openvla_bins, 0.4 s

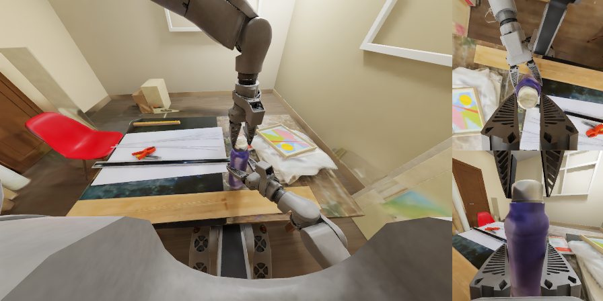R 57 62 641, -52 -39 76, 84 -38 38, 103. L 63 -29 545, 0 71 70, -96 21 -20, 61. Base. Head 0 45. Camera 708, 0 -70 -71

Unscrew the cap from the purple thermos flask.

128 128 128 128 128 128 133 128 128 128 128 71 72 43 128 128 128 128 128
